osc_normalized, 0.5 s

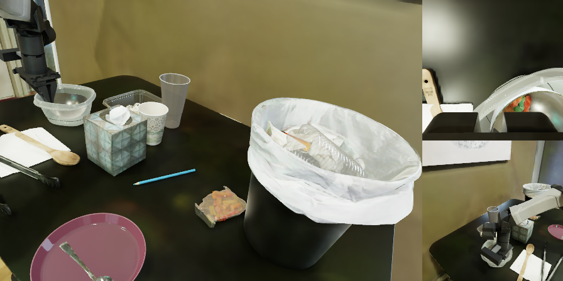R 352 297 73, 2 8 -100, 99 10 2, 2. Camera 55 -490 474, 71 46 -53, 62 -77 15

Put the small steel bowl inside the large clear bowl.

[0.010, 0.002, 0.009, 0.018, 0.010, -0.003, 0.53]
